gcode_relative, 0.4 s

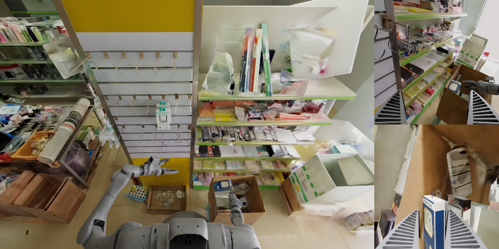R 480 -397 855, 81 -14 -56, -58 -23 -78, 52. L 500 111 1249, 43 -75 -49, -82 -55 13, 119. Camera -116 6 2311, 70 0 -72, 0 -100 0

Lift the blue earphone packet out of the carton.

T1 G91 G1 X-0.4 Y0.1 Z0.7
T2 G91 G1 X-0.9 Y-0.2 Z-0.8 A-0.3 B-0.3 C0.0 S118.5
